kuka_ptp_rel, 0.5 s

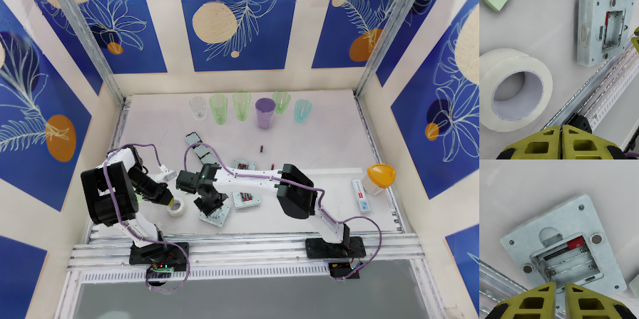R joints 72 128 109 -67 0 34, 140 122 66, 2 6 -100, 63 -78 -3, 5. L joints 17 93 51 -79 28 52, 158 269 82, -29 -58 -76, -32 -69 65, 0. Camera -203 24 971, 52 -1 -86, -3 -100 -1

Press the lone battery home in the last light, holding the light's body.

R: PTP_REL {A1 0.37, A2 3.01, A3 4.20, A4 -4.13, A5 1.32, A6 -19.39}
R: GRIP(4.8)
L: PTP_REL {A1 -0.01, A2 0.11, A3 0.07, A4 -0.10, A5 0.10, A6 -0.04}
